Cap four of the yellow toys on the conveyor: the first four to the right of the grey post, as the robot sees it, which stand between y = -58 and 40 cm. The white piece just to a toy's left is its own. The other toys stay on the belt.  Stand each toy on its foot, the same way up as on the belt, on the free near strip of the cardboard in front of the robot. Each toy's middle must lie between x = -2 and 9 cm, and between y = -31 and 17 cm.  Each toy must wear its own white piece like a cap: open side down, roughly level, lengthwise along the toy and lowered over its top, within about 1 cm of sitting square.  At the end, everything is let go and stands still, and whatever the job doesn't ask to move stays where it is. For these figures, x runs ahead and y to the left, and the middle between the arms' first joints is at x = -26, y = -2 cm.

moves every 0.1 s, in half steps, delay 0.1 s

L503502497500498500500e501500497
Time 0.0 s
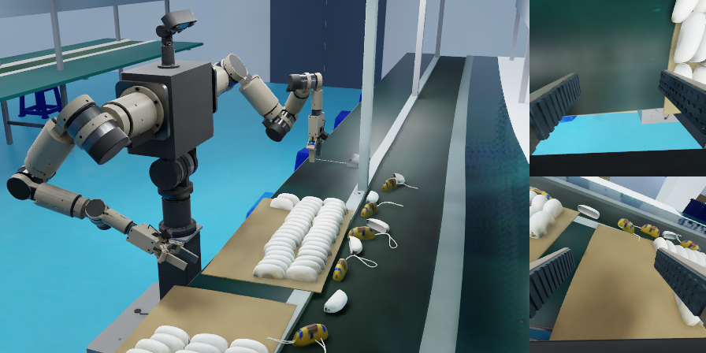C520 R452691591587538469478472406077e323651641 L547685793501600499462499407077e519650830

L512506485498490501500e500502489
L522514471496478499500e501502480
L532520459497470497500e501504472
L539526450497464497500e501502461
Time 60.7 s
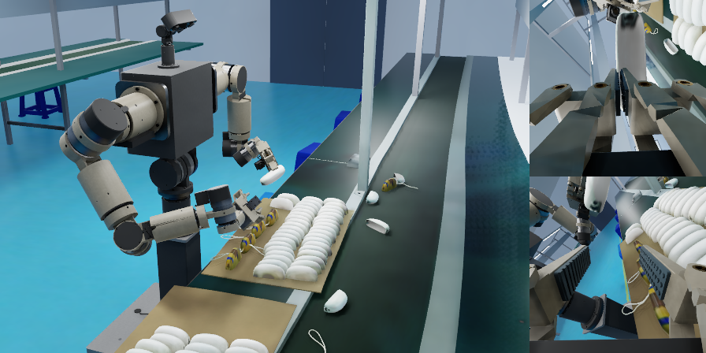C520 R490675669518514597563575477052e412667587 L506657688518498402541591505002e480682826

R542450529547508530500e524510544
R536462519538504524500e522506537
R528472513529502517500e519504529
R515484507517502511500e508502516
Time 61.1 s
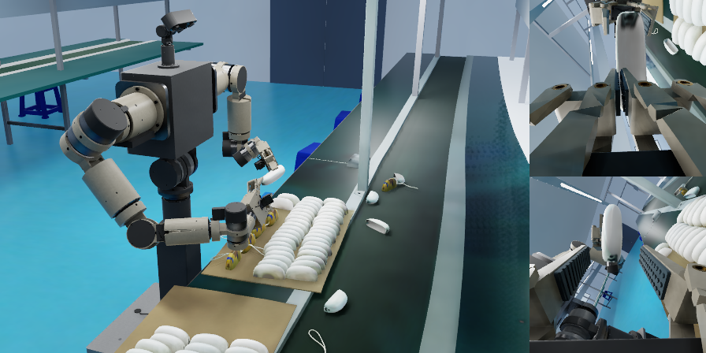C520 R499665675523484596543590505052e417669596 L506657688518498402541591505002e480682826

R505494502506502504500e499502504
hold
hold
hold
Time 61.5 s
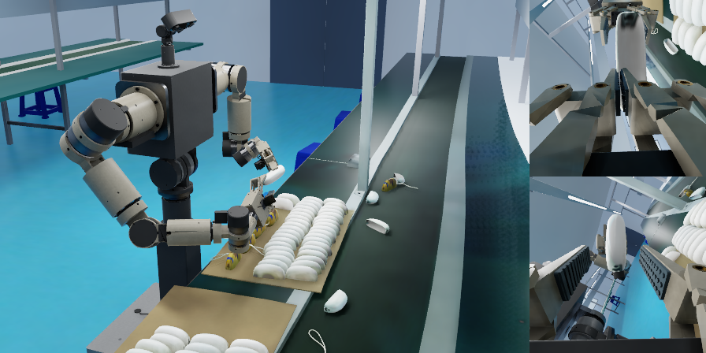C520 R500664676525481595542591507052e419669598 L506657688518498402541591505002e480682826

hold
R505498520496498499500e512496504
R511494555489494498500e531488515
R511492560489492498500e531486516
R504494530495496498500e518492508
R500498506
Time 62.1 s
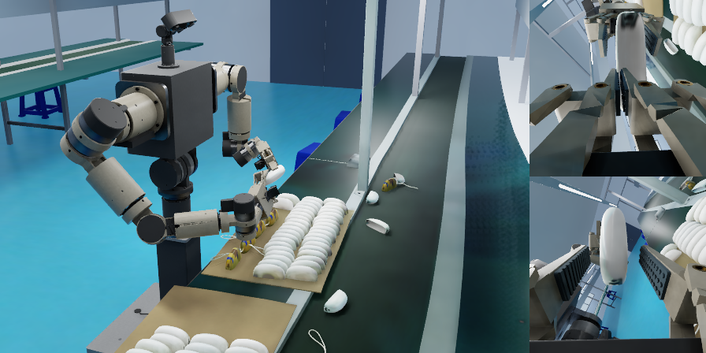C520 R502663685521487597542590503052e423668600 L506657688518498402541591505002e480682826

hold
hold
hold
R500500500500500500460
R500500500500500500460
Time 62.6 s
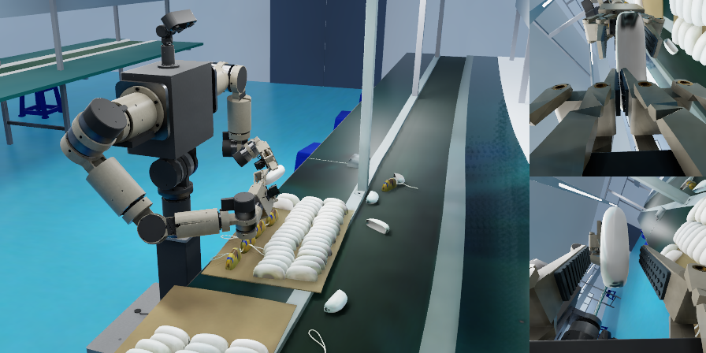C520 R502663685521487597543590503047e423668600 L506657688518498402541591505002e480682826

R500500500500500500460
R500500500500500500475
R500500500500500500475
R500500500500500500475
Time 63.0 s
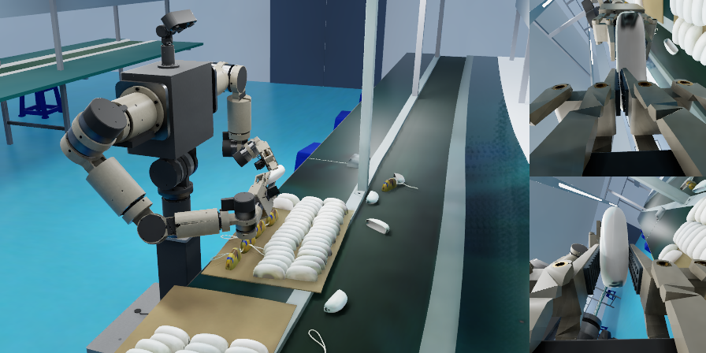C520 R502663685521487597543590503026e423668600 L506657688518498402541591505002e480682826

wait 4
L500500500500500500514
L500500500500500500513
L500500500500500500510
hold
hold
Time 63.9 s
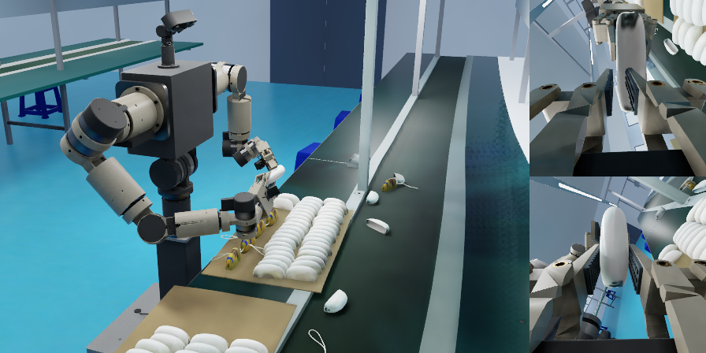C520 R502663685521487597543590503026e423668600 L506657688518498402541591505013e479681828

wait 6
L496502525e499498528
L488502572e486494575
L486502579e480492580
L492506537e491494539
L498504505
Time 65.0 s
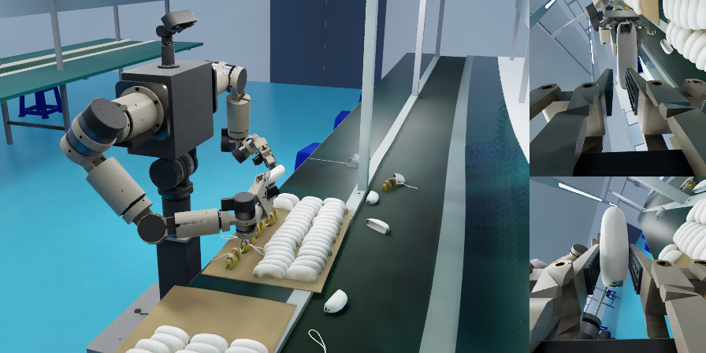C520 R502663685521487597543590503026e423668600 L504657700518497402541591505013e477681838

hold
hold
hold
R496506495496500495490e498500494
R484522480485500482490e488502485
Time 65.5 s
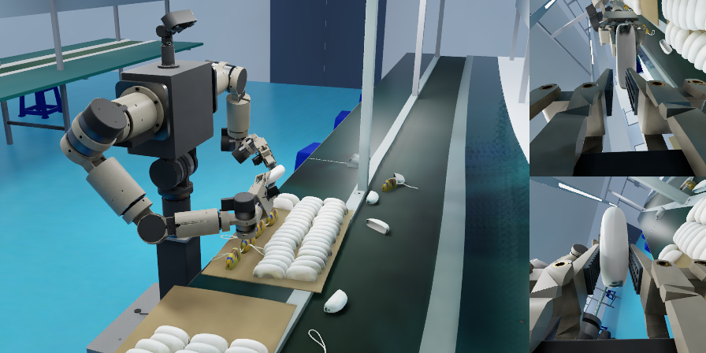C520 R502663685521488597544590502026e422668599 L504657700518498402541591505013e477680839

R473542461473500467490e476504475
R465558443464498453490e467504467
R457572426455496444490e458504460
R453582411448494442490e450502454
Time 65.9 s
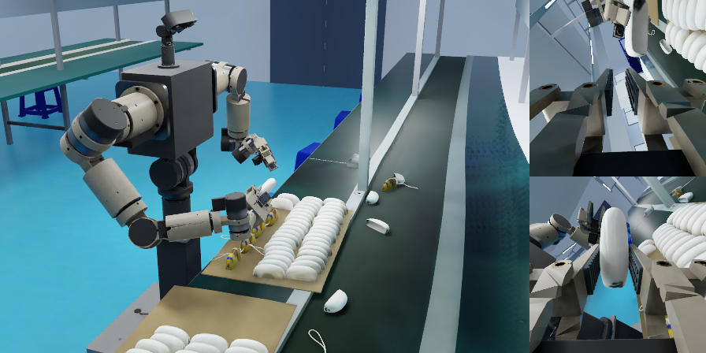C520 R495674675518505598569571483026e417668594 L504657700518498402541591505013e477680839

R452586396443490442490e448500455
R455582391444488446490e448498457
R460570393449486452490e450496462
R465556402455486463490e459494468
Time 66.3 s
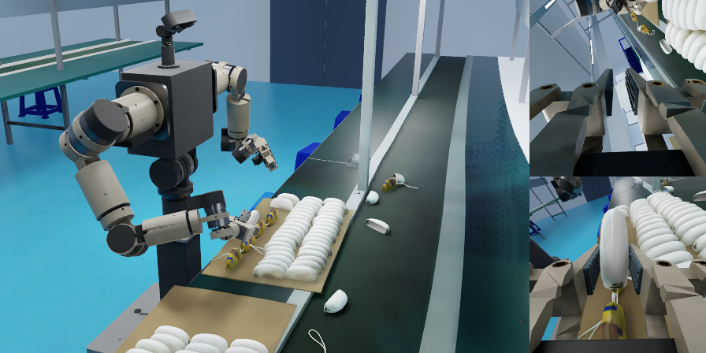C520 R485692652519538590593523470026e406668584 L504657700518498402541591505013e477680839

R474538422465490472490e468494475
R486522454478494485490e480496486
R494508483492498496490e494498496
hold
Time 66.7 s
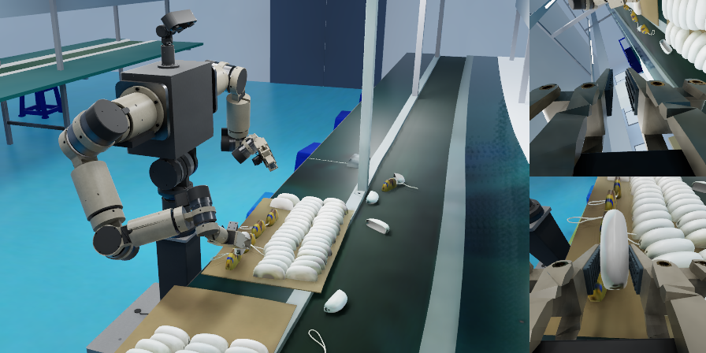C520 R480699638522555581597500474026e400667580 L504657700518498402541591505013e477680839

hold
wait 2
L510506499503500501500e508498499
L538522493505494507500e516496490
L574540486507486514500e520498480
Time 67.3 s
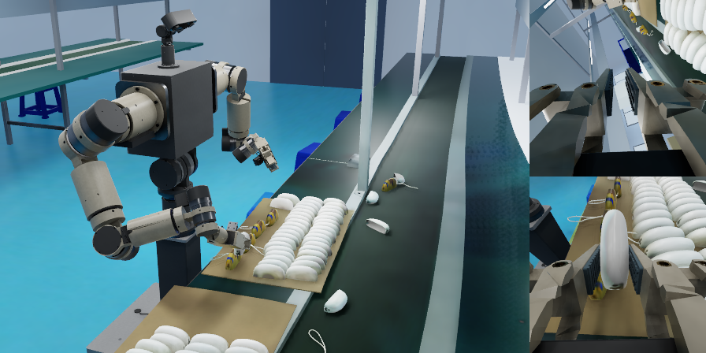C520 R480699638522555581597500474026e400667580 L508660700520500402538592508013e479680837

L609554484511480524500e529496468
L643562489511472532500e536492459
L671566498510464539500e543488453
L694566514504456547500e546484445
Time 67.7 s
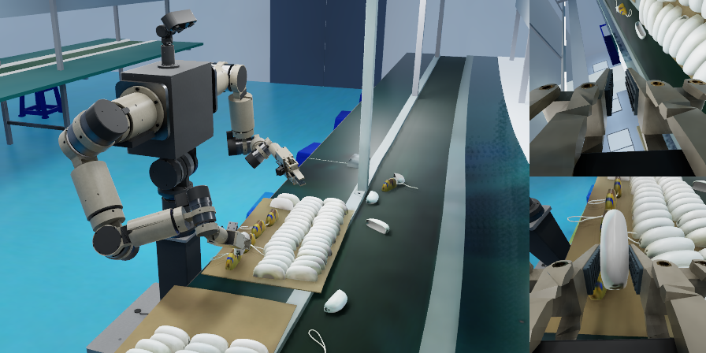C520 R480699638522555581597500474026e400667580 L534672698535513407516597520013e485678830

L708562530499450556500e551478439
L707558545494444560500e553470434
L693552558487440564500e553464434
L670550565478438569500e550458433
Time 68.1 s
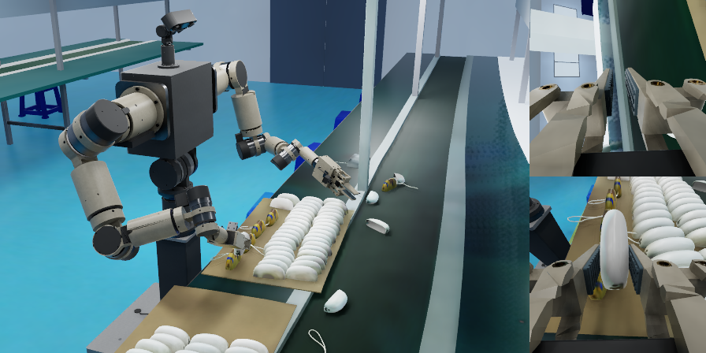C520 R480699638522555581597500474026e400667580 L579688706559534427463592513013e496673817

L639548563472436570500e548452432
L602542553468438571500e544448433
L565546538466442572500e538444435
L531542521467446569500e532442440
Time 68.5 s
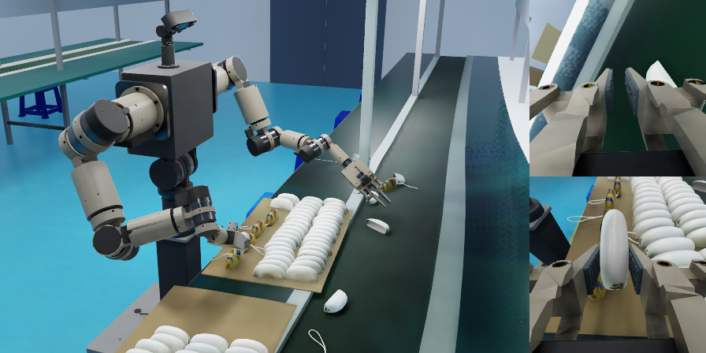C520 R480699638522555581597500474026e400667580 L606700719564557448423555467014e506662803

L499538503470454564500e525444446
L478530487472460559500e519448453
L466522476476466551500e515452459
L463514475481476541500e510462469
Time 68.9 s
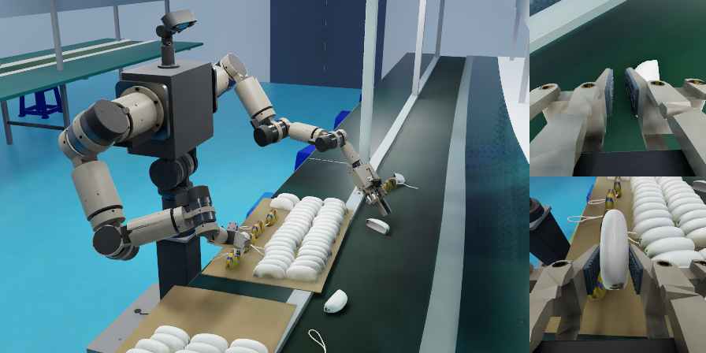C520 R480699638522555581597500474026e400667580 L604710719546575453429500430014e512650791

L469508477485484531500e507470478
L480502486493490517500e506480487
L494500494498496507500e502492495
hold
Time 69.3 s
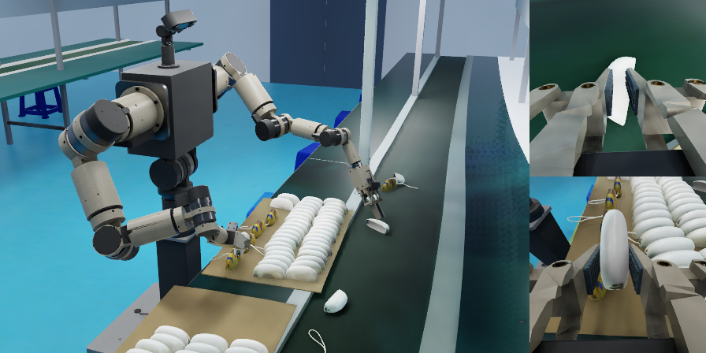C520 R480699638522555581597500474026e400667580 L599711716538579452436485425014e513646787

hold
hold
hold
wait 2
L500500500500500500540
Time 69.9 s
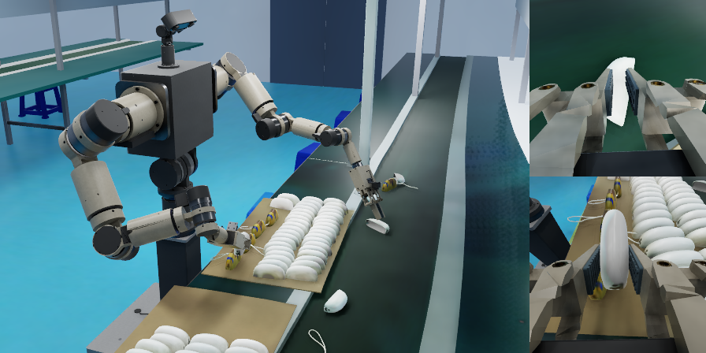C520 R480699638522555581597500474026e400667580 L599711716538579452436484425014e513645787

L500500500500500500540
L500500500500500500540
L500500500500500500526
L500500500500500500513
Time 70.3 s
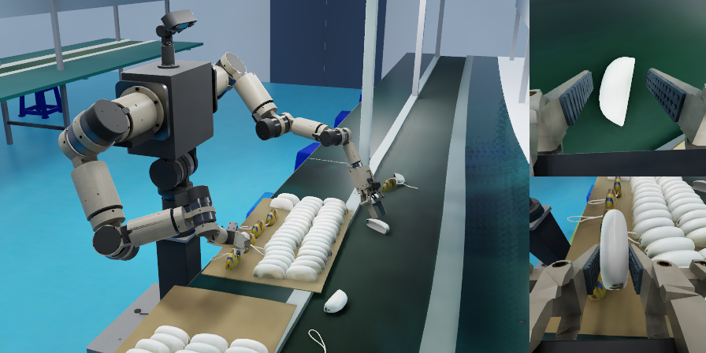C520 R480699638522555581597500474026e400667580 L599711716538579452436484425062e513645787

L500500500500500500505
hold
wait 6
R491504503 L500504500
R479510507502500499490 L500510500
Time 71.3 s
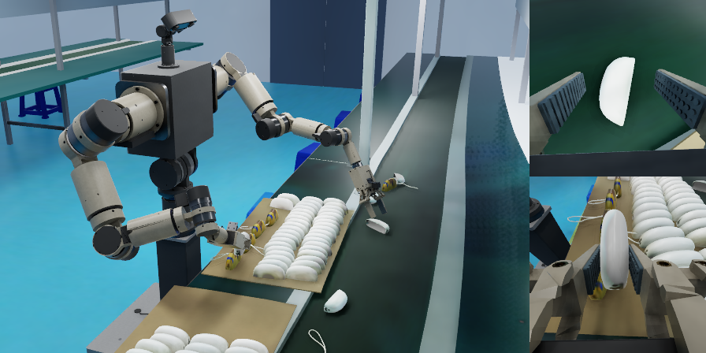C520 R479700638522555581597500474026e400667580 L599711716538579452436484425070e513645787

R477512508504500499490 L498512501
R477512508 L498510501
R476512509502502499490 L500510500
R483508506 L500508500
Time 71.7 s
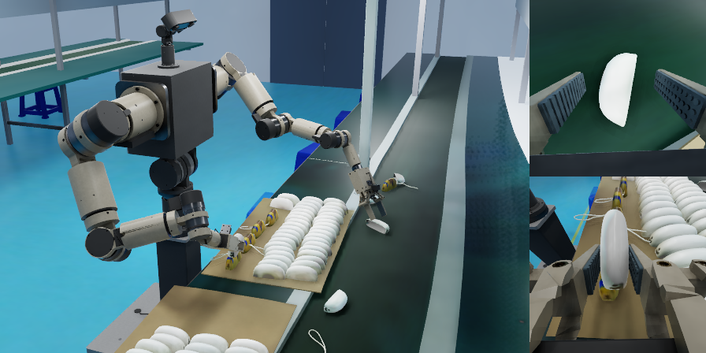C520 R475702640522553582596500474026e395669580 L599714716538579452436484425070e513645787

R494512500 L500514500
R500518500 L500524500503498501500
R500512500 L500516500
R500510500 L500510500e509494507
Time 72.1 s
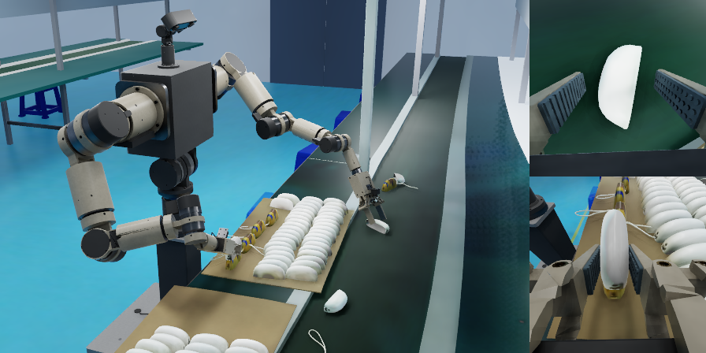C520 R473705640523552582596500473026e392670581 L599717716538580453437485424070e514644786

R500514500 L500514500e509494507
R498508501502500499527 L501510502500500500460
R500502500502500499527 L500500500500500500460
R500500500500500500523 L500500500500500500460
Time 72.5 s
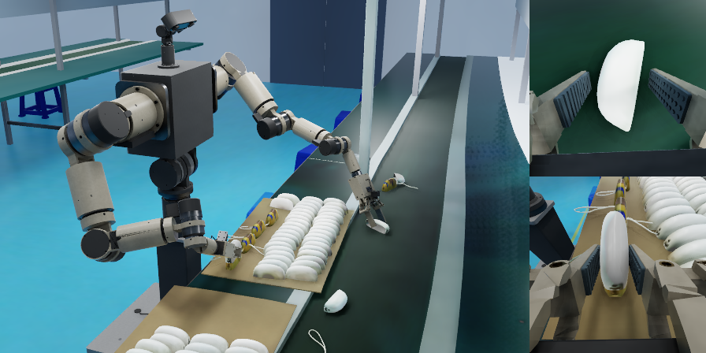C520 R473707640523552582596500473037e392670582 L599719716538580453437485424051e515643787

R500500500500500500507 L500500500500500500460
L500500500500500500466
L500500500500500500466
L500500500500500500466
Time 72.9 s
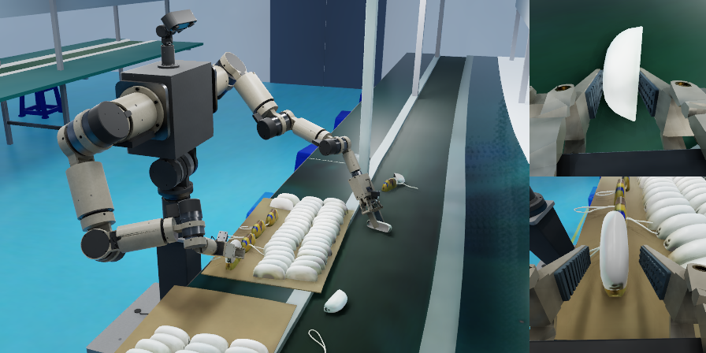C520 R473707640523552582596500473052e392670582 L599719716538580453437485424034e515643787

R500488500 L500488500
R500478500 L500476500
R500476500 L502472499
R500474500 L500474500
R502474499 L500474500
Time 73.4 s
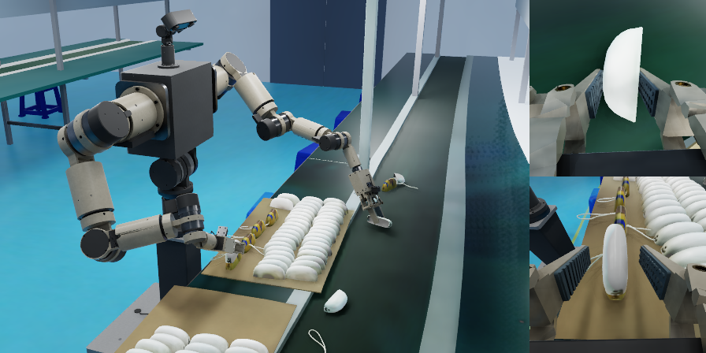C520 R473702641523552582596500473052e392670581 L599713716538580453437485424034e515644788

R502482499 L500480500
R500482500 L502480499
R500476500 L500476500
R502474499 L500472500e508498512
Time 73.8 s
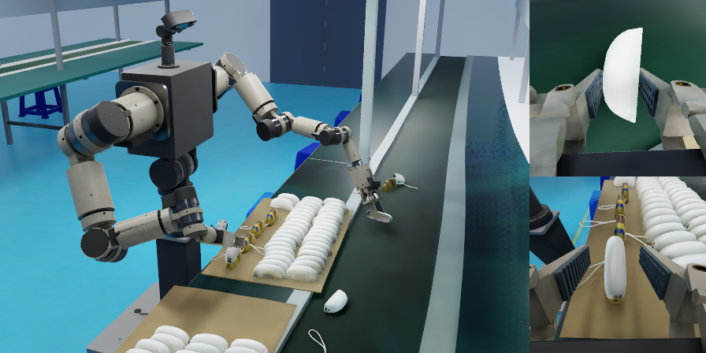C520 R473698641523552582596500473052e393669580 L599709716538580453437485424034e515645788

R502476499 L502474499e511496513
R500476500 L503474501
R499482498 L500480500
R501492497 L500492500
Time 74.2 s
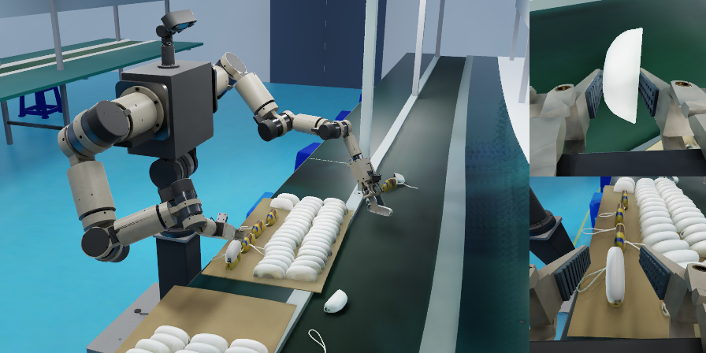C520 R473692640523552582596500473052e394668578 L599703716538580452437485424035e516644790

R500498500
hold
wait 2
L499496496501504497490e502498499
L499486490504510492490e502498499
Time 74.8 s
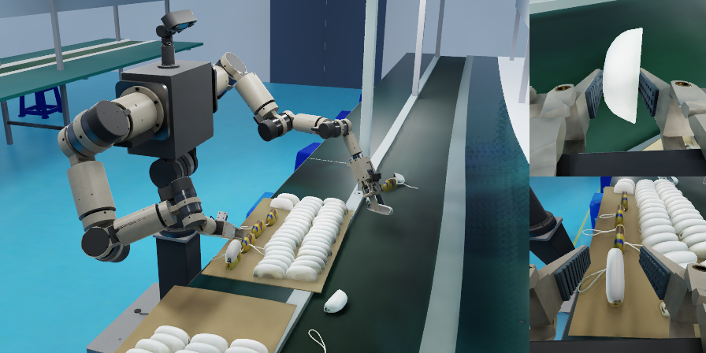C520 R473692640523552582596500473052e394667578 L599703715538579452436485424035e516644790

L495476480507520485490e500500500
L489466470509530478490e500502500
L482456462511536473490e500502500
L474448452514544467490e499502498
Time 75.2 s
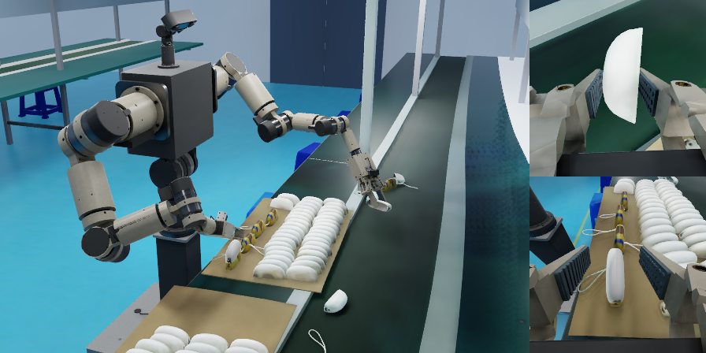C520 R473692640523552582596500473052e394667578 L597696710540577450422499437035e516645790

L463444445516550462490e499502498
L451442441517554460490e499504498
L440442439519558457490e499504498
L428442436517560453490e497504499
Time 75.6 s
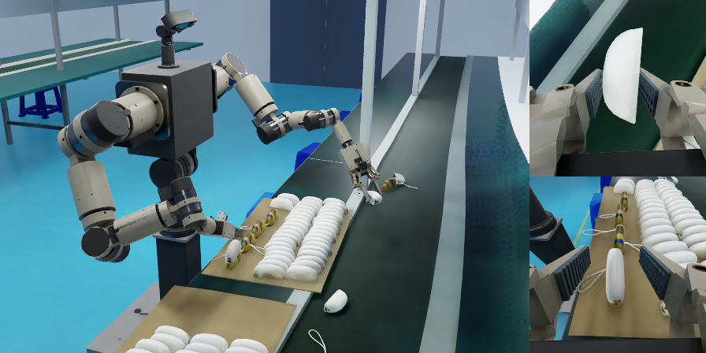C520 R473692640523552582596500473052e394667578 L588683698541572443409531474035e516645790

L416446439519560453490e497506499
L404450441519560453490e497504497
L397454443515562454490e497506499
L394462453514558457490e496508499
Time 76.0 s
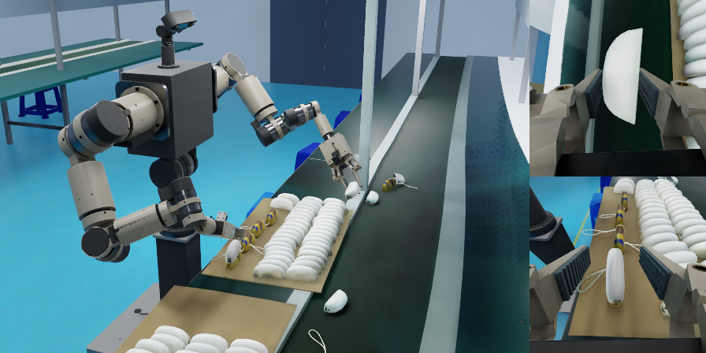C520 R473692640523552582596500473052e394667578 L568671684537566434426564522035e515646789

L392466460512554457490e496508499
L397472469509550461490e496506499
L405480477509546465490e497506499
L416484483507540472490e497504497
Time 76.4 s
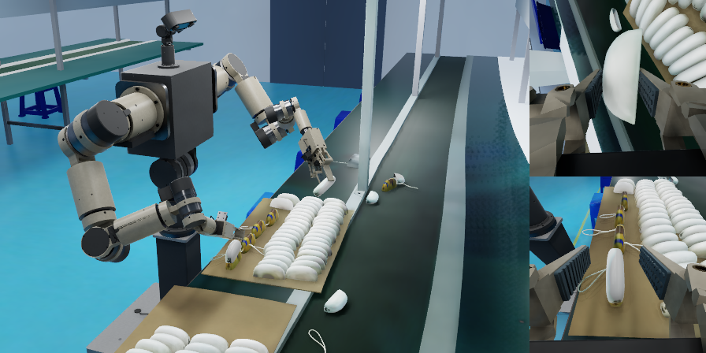C520 R473692640523552582596500473052e394667578 L545664676528562426465578552035e514648789

L432486488505532477490e497504499
L449490493504522482490e497502499
L471496497503512490490e499502498
L491500499e500502500
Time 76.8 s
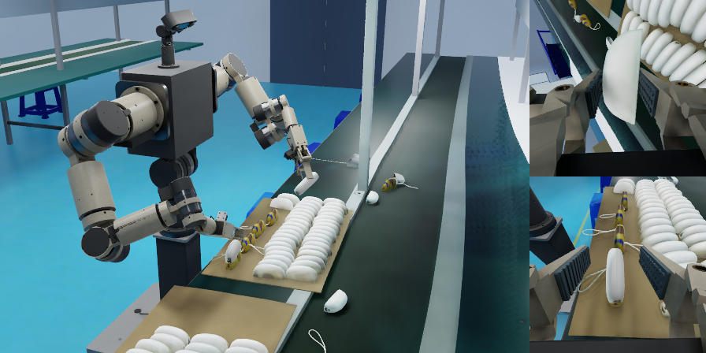C520 R473692640523552582596500473052e394667578 L532662674522560423490580560035e514648789

hold
hold
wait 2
R516494503503504503500e512502504
R555478512513514506500e535508520
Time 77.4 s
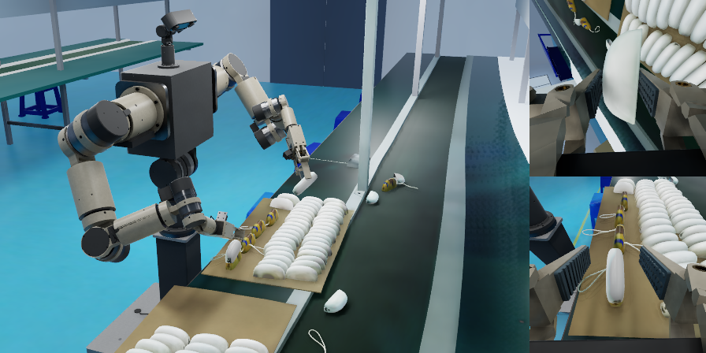C520 R474692641523551583596501473052e395668579 L531662674521560423491579560035e514649789

R599456526524526513500e557514539
R627438540535534520500e576514553
R638426553543534525500e586510567
R633420563549530529500e591502576
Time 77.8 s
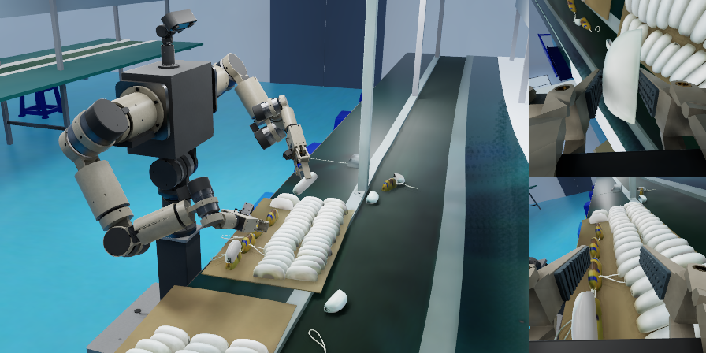C520 R497681647536537586587521455052e408670588 L531662674521560423491579560035e514649789

R619420570547524532500e582494575
R594432573543516531500e572486570
R567448563532510525500e552488558
R538468542518504515500e532490535
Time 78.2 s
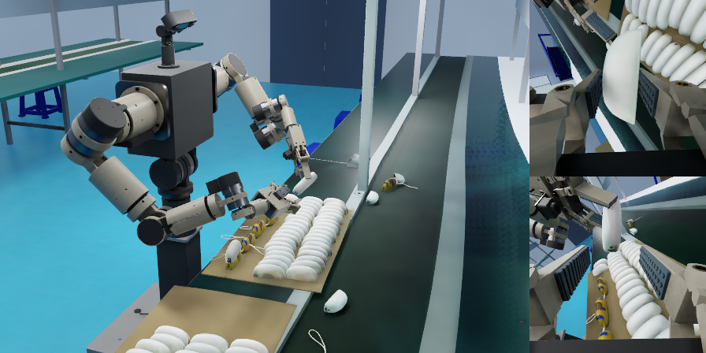C520 R521666661544517588569556454052e424669602 L531662674521560423491579560035e514649789

R512486515508500504500e510496511
R501498504
hold
hold
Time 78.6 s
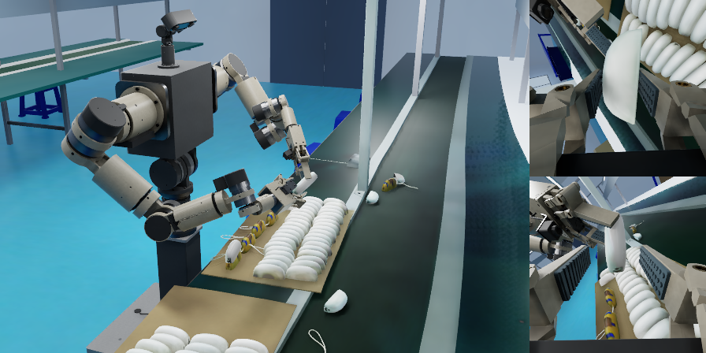C520 R524663665545514588566561457052e428667607 L531662674521560423491579560035e514649789

hold
R510502517499498498500e513492508
R528508549497492497500e538476523
R527510556497490497500e542472523
R510502528499494498500e520486510
R502498506
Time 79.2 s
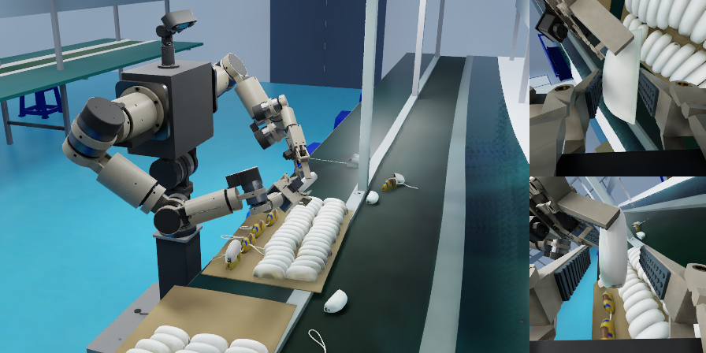C520 R528665673541514590569560459052e433664610 L531662674521560423491579560035e514649789

hold
hold
hold
R500500500500500500460
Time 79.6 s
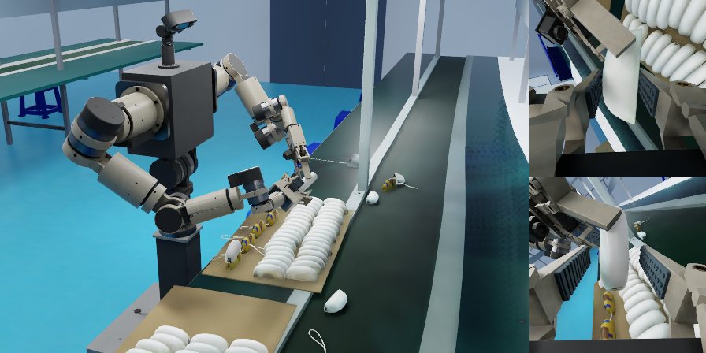C520 R528665674540514590570560460052e434664610 L531662674521560423491579560035e514649789

R500500500500500500460
R500500500500500500460
R500500500500500500475
R500500500500500500475
